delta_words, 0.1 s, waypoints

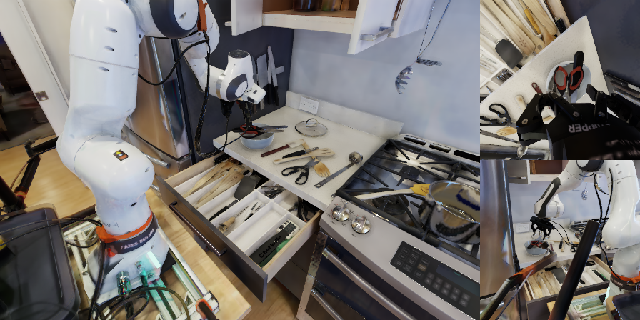R 25 494 990, 10 93 34, -13 -33 94, 71. Camera 639, -1 58 81, 100 2 0

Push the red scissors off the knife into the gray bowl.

R right 9 down 5 away 18 tipaway 1 cw 2 tipright 1 close 1
